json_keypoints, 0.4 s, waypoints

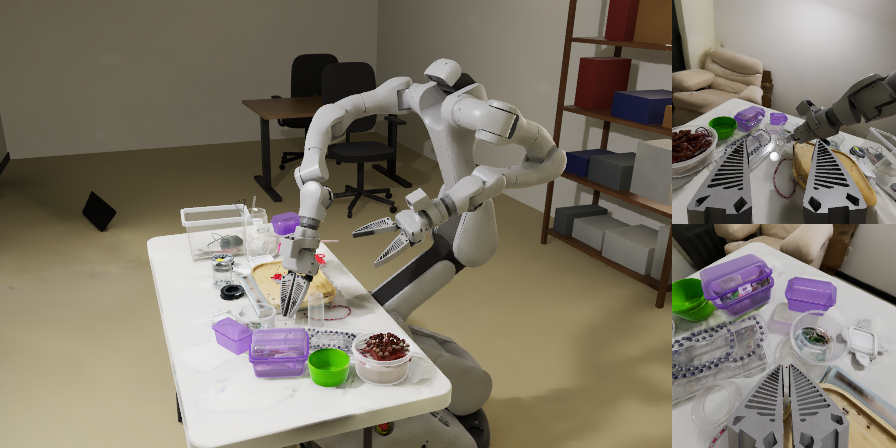R 565 202 36, 35 30 -89, 66 -76 1, 10. L 355 255 219, 93 -1 -37, 10 -95 29, 119. Camera 958 1691 856, -32 -88 -34, -94 34 0
{"right": {"points": [522.3, 166.0, 142.8, 554.9, 213.1, 36.3, 574.5, 190.5, 36.5]}, "left": {"points": [244.1, 256.7, 263.5, 362.6, 188.9, 239.0, 348.1, 320.9, 198.0]}}

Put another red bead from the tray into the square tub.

{"right": {"points": [516.7, 128.4, 194.1, 545.0, 171.5, 84.7, 564.4, 149.1, 84.9]}, "left": {"points": [244.1, 256.7, 263.5, 362.6, 189.0, 239.0, 348.1, 320.9, 198.1]}}
